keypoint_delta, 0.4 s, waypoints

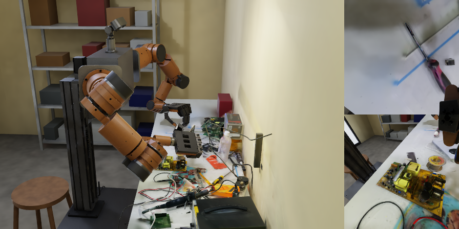R 75 829 1749, -28 66 70, -81 -55 20, 47, tips -94 -72 150, -115 -135 145, -81 -144 148, -37 -90 43, -19 -109 35. L 54 875 2182, 5 92 -38, 100 -5 0, 41, tips -96 76 147, -97 118 153, -72 134 149, -37 90 42, -18 109 35. Camera 951, 0 34 94, 100 0 0

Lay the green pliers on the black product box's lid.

R498499509490486513498488504t501500500i500500500m500500500r500500500l500500499 L500500500495501500504500500t500500500r500500500l500500500
